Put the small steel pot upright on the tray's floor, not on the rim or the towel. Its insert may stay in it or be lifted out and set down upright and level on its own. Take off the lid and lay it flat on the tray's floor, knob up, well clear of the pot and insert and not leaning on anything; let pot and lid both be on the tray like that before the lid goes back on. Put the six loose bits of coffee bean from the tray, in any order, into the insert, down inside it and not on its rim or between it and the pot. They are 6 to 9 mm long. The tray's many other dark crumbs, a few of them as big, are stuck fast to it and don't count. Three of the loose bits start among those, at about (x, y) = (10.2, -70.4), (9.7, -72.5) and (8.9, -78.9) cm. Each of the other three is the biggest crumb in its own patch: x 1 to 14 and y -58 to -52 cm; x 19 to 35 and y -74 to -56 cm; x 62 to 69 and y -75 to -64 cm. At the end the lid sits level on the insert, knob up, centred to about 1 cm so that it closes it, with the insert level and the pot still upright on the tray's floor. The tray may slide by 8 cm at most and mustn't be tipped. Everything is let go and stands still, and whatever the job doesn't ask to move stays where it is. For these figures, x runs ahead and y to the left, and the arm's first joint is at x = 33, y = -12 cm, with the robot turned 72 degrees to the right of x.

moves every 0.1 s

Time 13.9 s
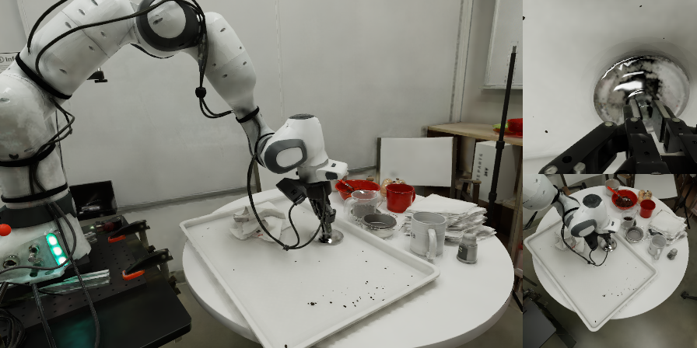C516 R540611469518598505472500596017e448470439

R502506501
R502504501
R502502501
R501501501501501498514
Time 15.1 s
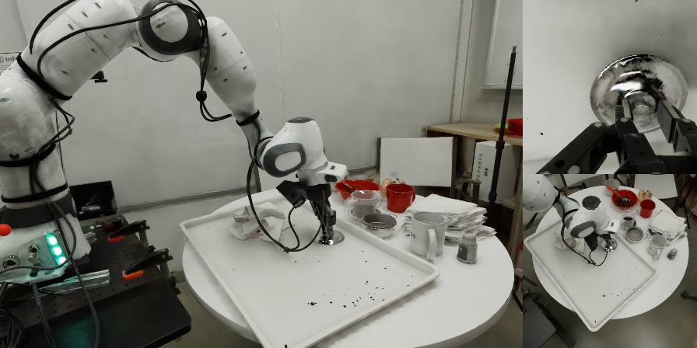C516 R541612470521598506473499596031e449471440

R498499497
R499499497
R498499498
R498499498
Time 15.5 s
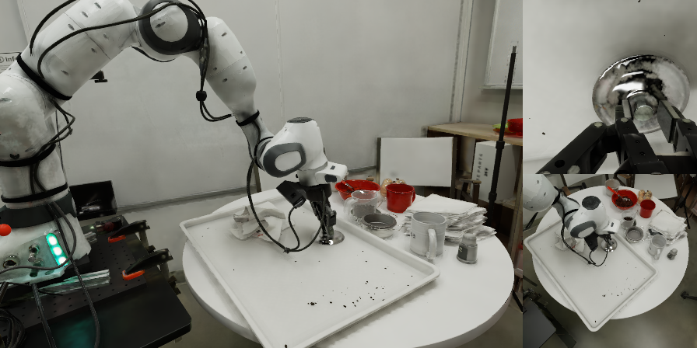C516 R541612469521598506473500596031e449471440

R498499499
R498499499
R498499499
R498499499
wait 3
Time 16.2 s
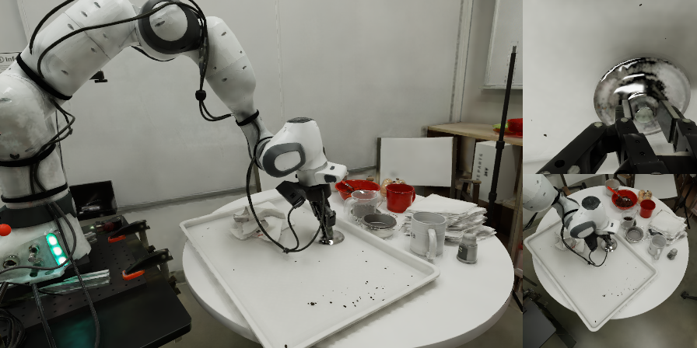C516 R540612469520598506473500596031e448471440

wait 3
R501492501
R501485501
R501471501
R501459500500501500500
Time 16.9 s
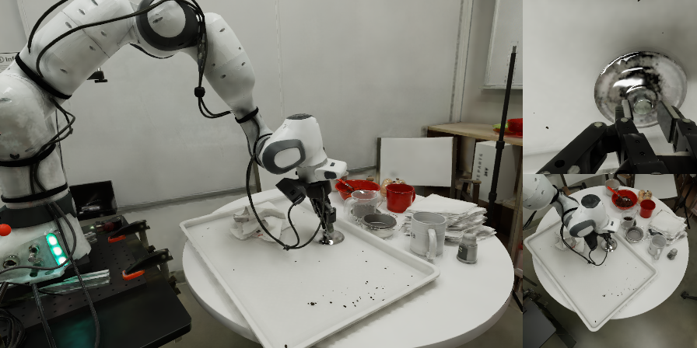C516 R541608469521597506473500596031e448468439

R515455497500503501500
R529455493500505502500
R540469492500506503500
R549484492500507502500
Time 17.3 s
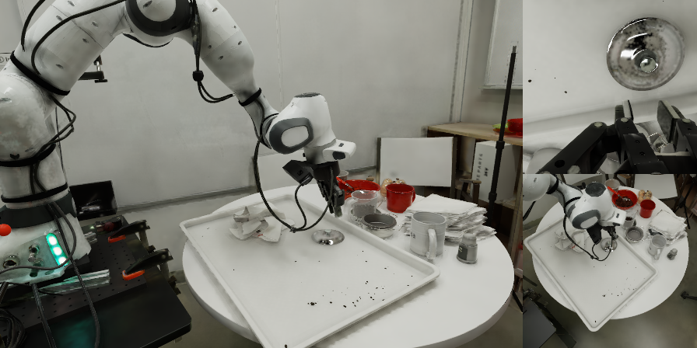C516 R548595467521598505476500597031e446464438

R552497493500507502500
R556506494501507502500
R559511494501507501500
R556513495501506501500
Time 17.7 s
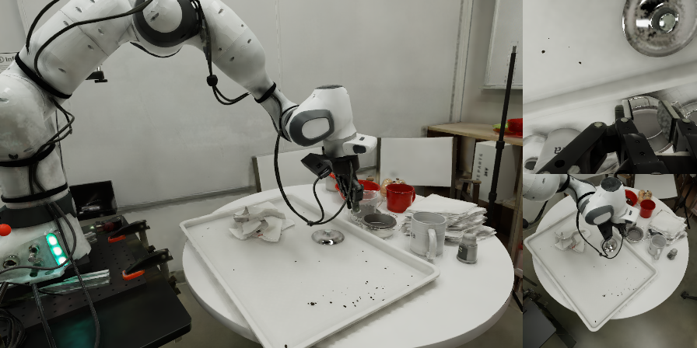C516 R560593464519598504481500598031e449470437

R554514496500506500500
R549515497500505500500
R545515498501505500500
R534513499501504500500
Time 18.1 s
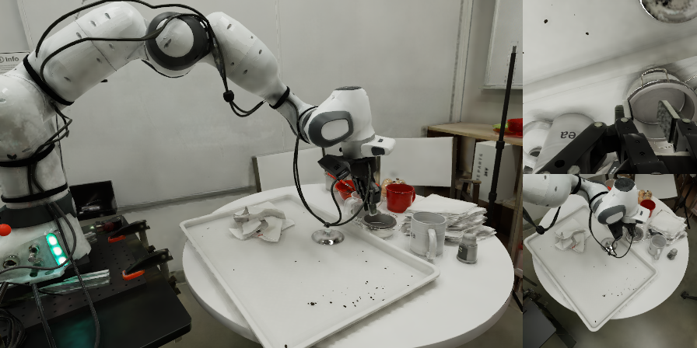C516 R571595463519598504483500599031e454481436

R529516499501503500500
R524517499501503500500
R521517499500503500500
R519516498501503500500
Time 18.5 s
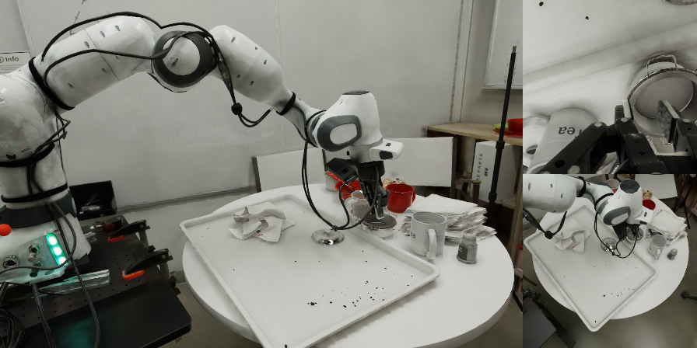C516 R575598464519598504484499599031e455489435

R516515497
R514514497
R513514497500503500500
R512514497500503500500
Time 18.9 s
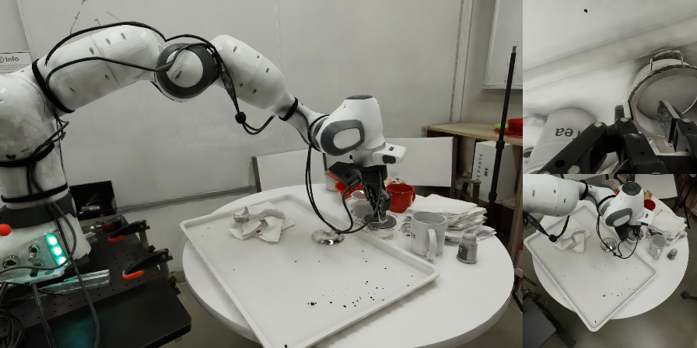C516 R577601464519598504484499599031e456494435

R510512497500503500500
R509510496500503500500
R508507495500503500500
R507505494500503500500
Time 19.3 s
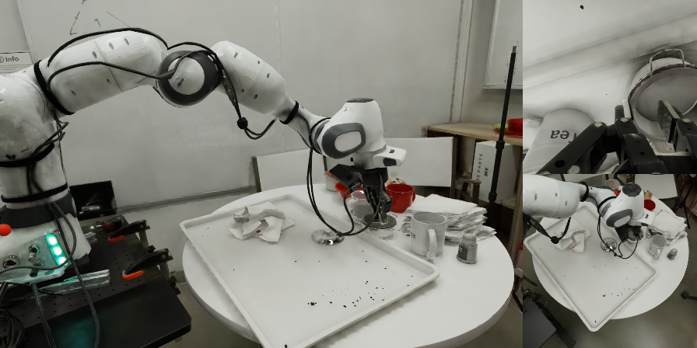C516 R578602464520598504483499599031e457497435

R507504493500503501500
R506504493500503501500
R507503495
R508500498
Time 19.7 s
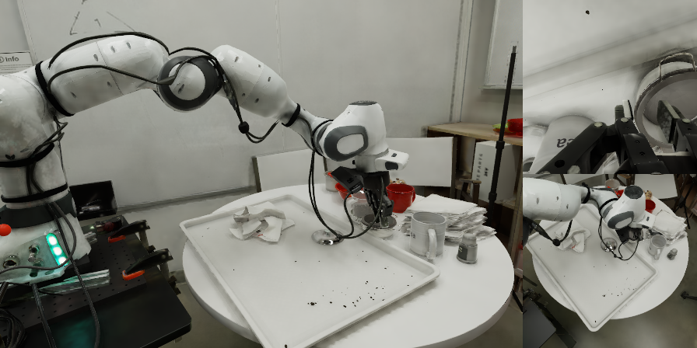C516 R578605462518598503486499599031e457500434

R507496501
R505494503
R503495502
R501497501
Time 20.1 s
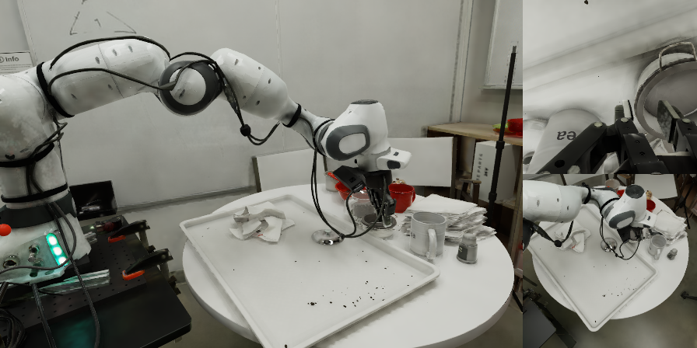C516 R580603463519598504486499599031e457502433

hold
R498501500
R498501500
R498501500
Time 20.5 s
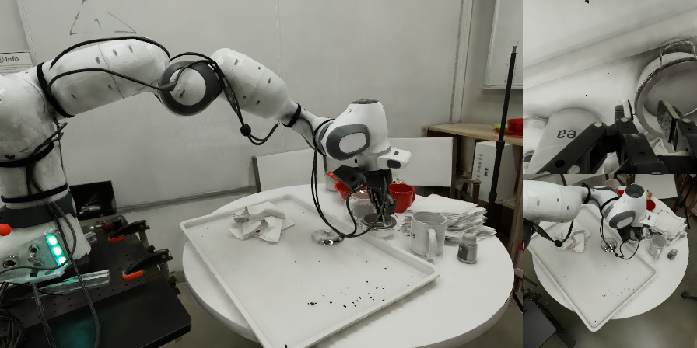C516 R580603463519598503486499599031e457502433

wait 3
R500506499
R501510499
R501511499
R503511500
R505510501
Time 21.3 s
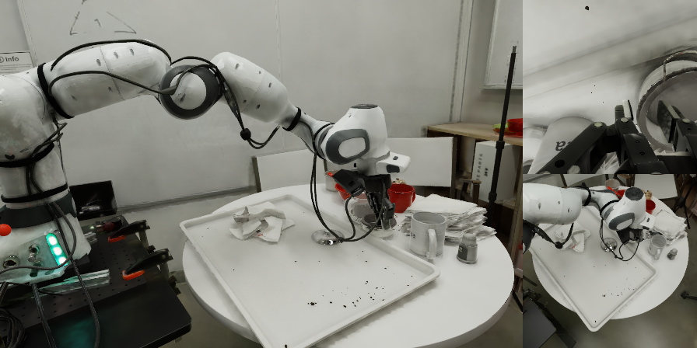C516 R579607462518598503486499599031e457504433

R506509502
R506509502
R506509502
R506506502
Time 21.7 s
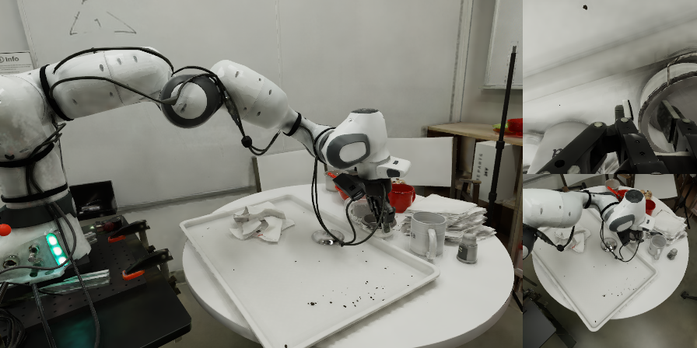C516 R579610462518598503486499599031e457509433

R506505502e498528496
R505503502
R504502502500500500470
R504501502500500500470e498520496
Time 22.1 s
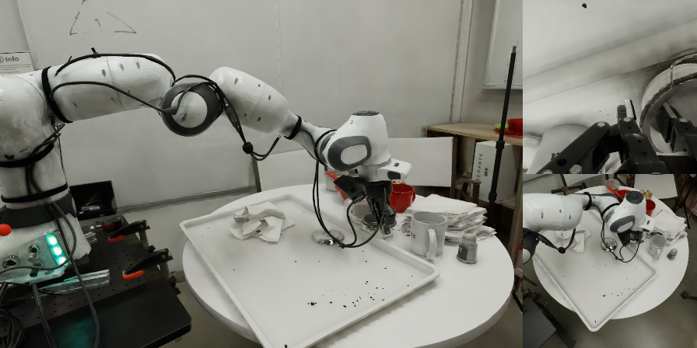C516 R580611462518598503486500599022e457513432

R504500502500500500474
R504499502501500499484e499512498
R504500501501500499487e499507499
R502500502501500499487
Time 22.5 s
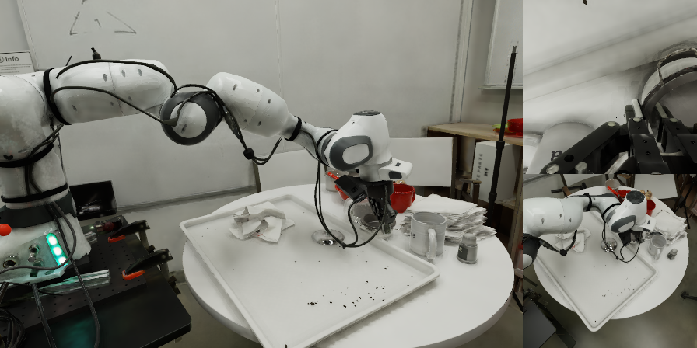C516 R581611462518598503487500599013e456516431

R501500502501500499487e499501501
R500500502
Re500498502
hold
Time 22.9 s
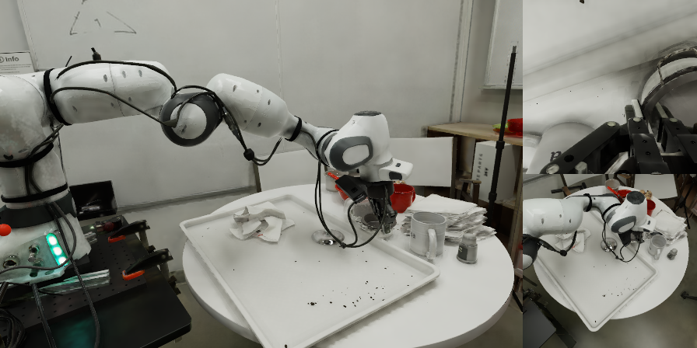C516 R581611463518598504488498599013e456517431

hold
hold
hold
hold
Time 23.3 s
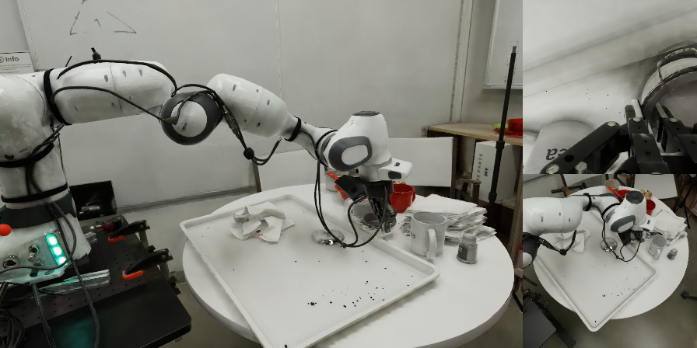C516 R581611463519598504487499599013e456517432

R498500498
R498500498
R497500498e500500499
R498500499
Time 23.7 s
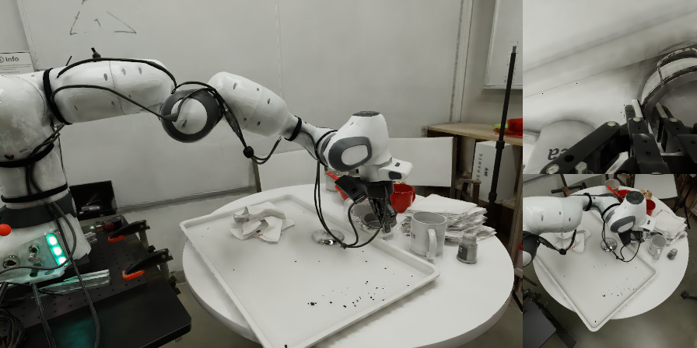C516 R581611463519598504487499599013e456516432

Re500503499
hold
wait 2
R499488500
R499476499
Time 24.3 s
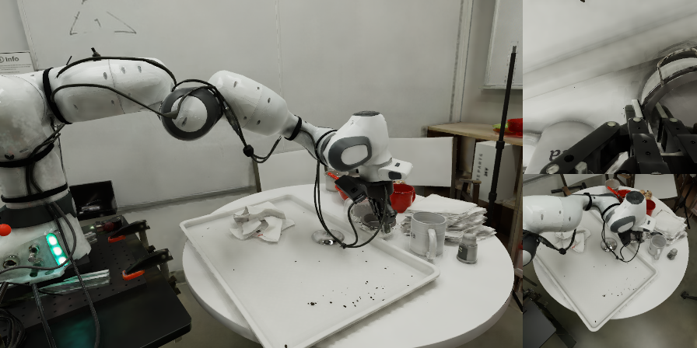C516 R581610463519598504487499599013e456513432

R499455497
R499437496500501500490
R489440487500505501490
R478449478500509501490
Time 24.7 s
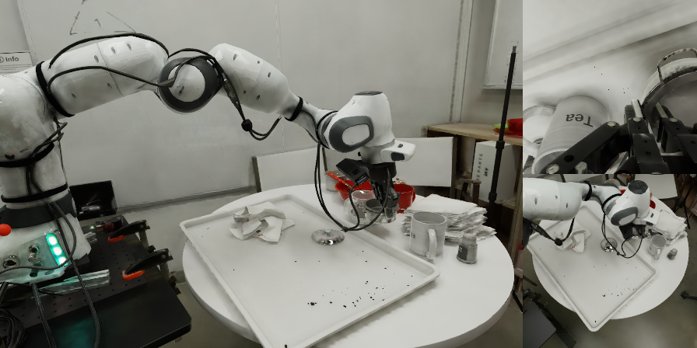C516 R582596461519598503488499599013e457498433

R471465474500511501490
R464482469500513501490
R459492468500514501490
R460497469500514500490
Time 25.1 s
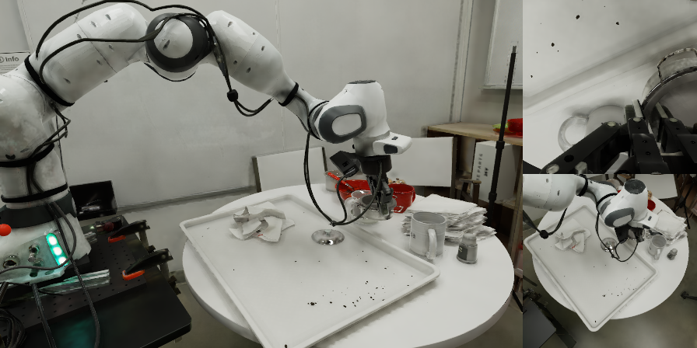C516 R573592451518598501498500600013e454480432

R460498469500514500490
R461496469501514499490
R464494472501513499490
R465493472501513498490
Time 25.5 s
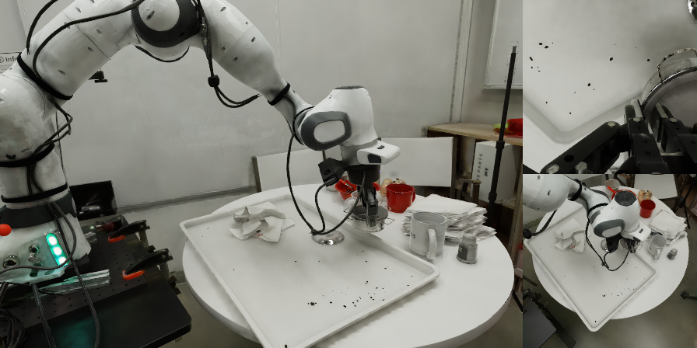C516 R564594441517599498509500600013e451470432

R466493472501513498490
R468493474501513498490
R468493474501513498490
R469493474501514497490
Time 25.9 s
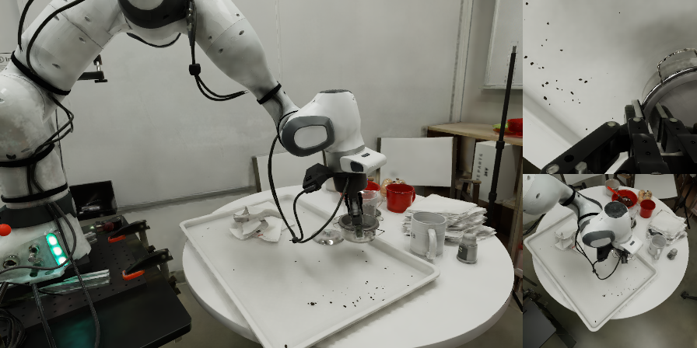C516 R551595429516599496522500597013e447461430

R472493476501513497490
R472494476500513497490
R473495476500512497490
R478495480501511497490
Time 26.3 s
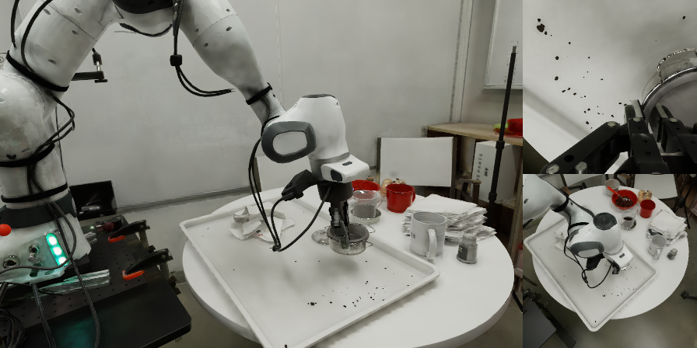C516 R540596418515599493534501594013e444456428

R482503483501507497490
R487509486501504497490
R495509491501502497490
R502513496502501497490
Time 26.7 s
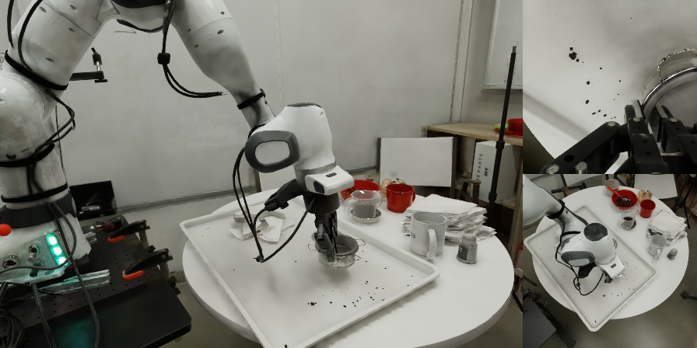C516 R532599412515599492539502592013e443454427

R509515502502500497490
R514517505502499496490
R517514506502499496490
R518514507502499496490
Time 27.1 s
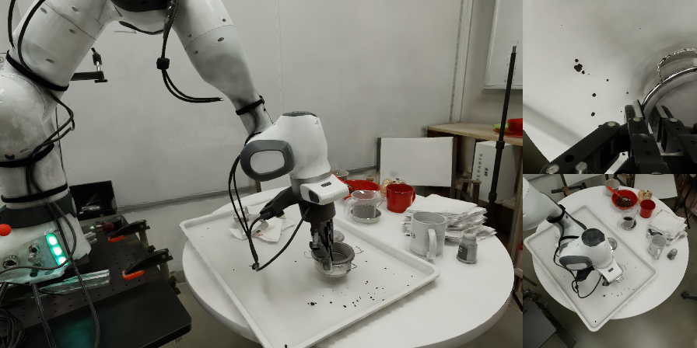C516 R530604411515599492539502592013e445456426

R519513507502499497490
R521512507502499497490
R522511507501499496490
R524509507501499496490
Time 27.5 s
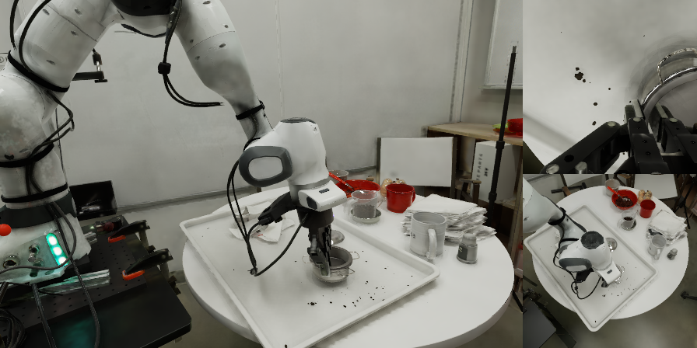C516 R529607411514599492539502592013e446458426

R524510508502499496490
R525510508502499496490
R525509508502499496490
R525507507502499496490
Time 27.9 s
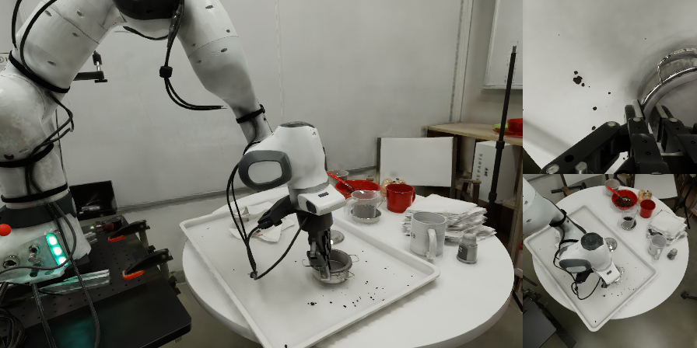C516 R529609411515599492539502592013e447459426

R525505507502499497490
R525503508502499497519
R525502508502499497519
R524502508502499497519
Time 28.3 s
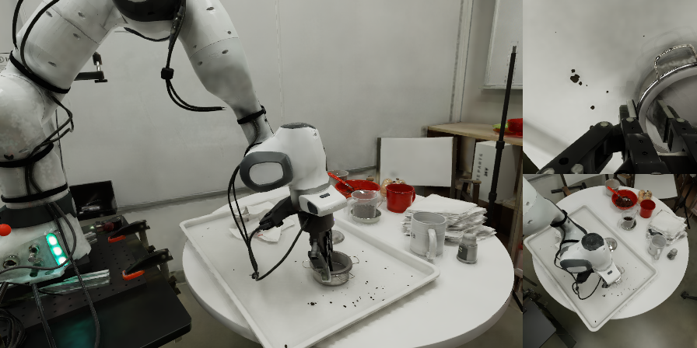C516 R530609411515599492539501592027e447460426

R522502507502499497509
R518502505
R513500503
R508499501
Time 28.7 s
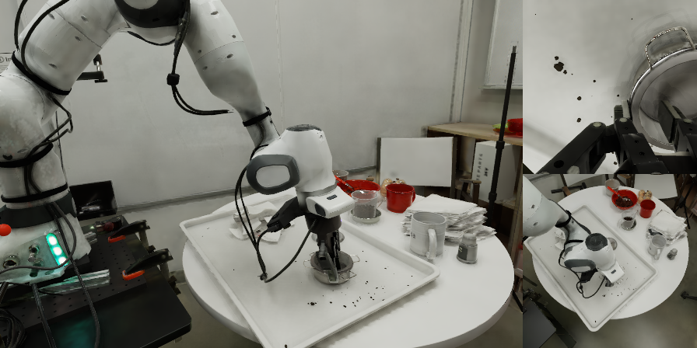C516 R534610412517598494539499592032e449462425

R503498501
R500498501
R498498501
R497498500
R497498500
R497498500
R497498500
R497498500
R497498500
R497498500
R497498500
R498498500
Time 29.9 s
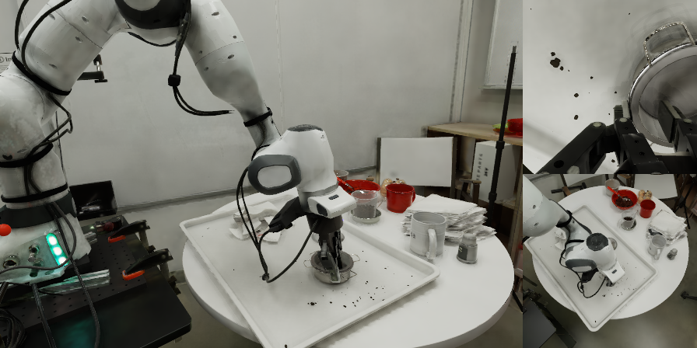C516 R535610413518598494538499592032e449463425

R498498500
R499498500
hold
hold
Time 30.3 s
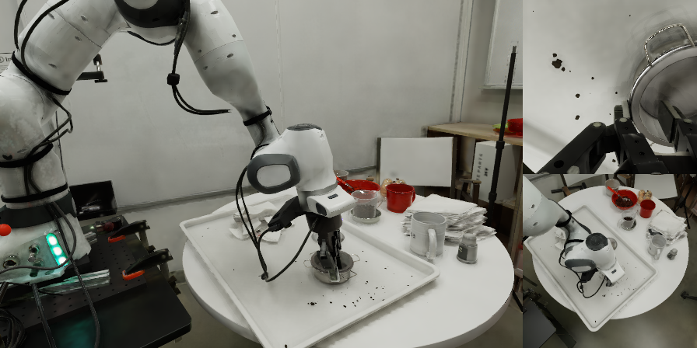C516 R535610413517598494539499592032e449462425

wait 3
R499494501
R498487501
R495471502500501501500
R491458501500502502500
